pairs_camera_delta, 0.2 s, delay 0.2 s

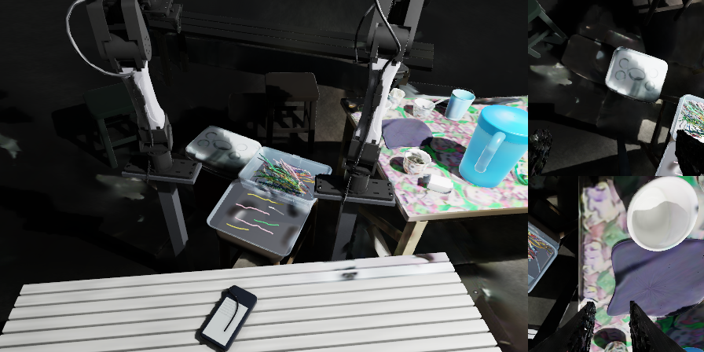R 365 -259 1100, -1 75 66, 97 -15 18, 29. L -292 -429 1021, 8 36 93, 99 11 -13, 94. Camera 1229, 0 -74 -67

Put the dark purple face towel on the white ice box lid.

R: position x=+0 y=+28 z=+23 rotation rx=+0.2 ry=+0.0 rz=+0.2 grip=-1
